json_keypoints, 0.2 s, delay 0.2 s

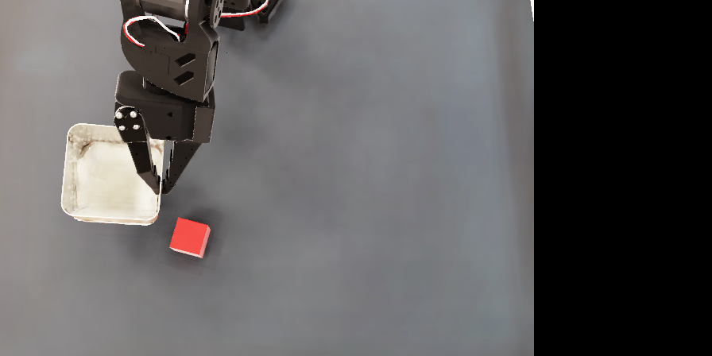R 226 -68 113, 62 -18 -77, 2 98 -21, 2. Camera 334 28 551, -24 1 -97, 0 100 1
{"arm": {"points": [152.3, -47.3, 204.5, 226.3, -79.1, 114.9, 226.7, -57.7, 110.3]}}

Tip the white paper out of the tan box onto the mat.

{"arm": {"points": [149.0, -14.3, 230.0, 229.7, -29.8, 142.0, 221.3, -13.7, 133.7]}}
